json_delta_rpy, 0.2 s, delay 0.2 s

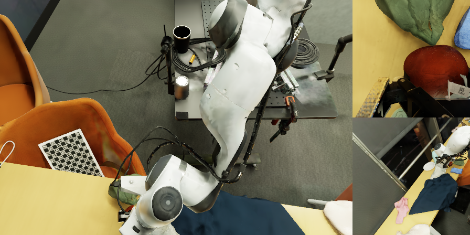R 671 -403 63, 3 -36 -93, -14 92 -36, 72. Camera 717 -258 899, -46 -2 -89, -3 100 -1

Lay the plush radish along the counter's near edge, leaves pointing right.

{"arm": {"position": {"x": -8.1, "y": -7.2, "z": -4.4}, "rotation": {"roll": 1.3, "pitch": 1.0, "yaw": 4.2}, "grip": 0.37}}
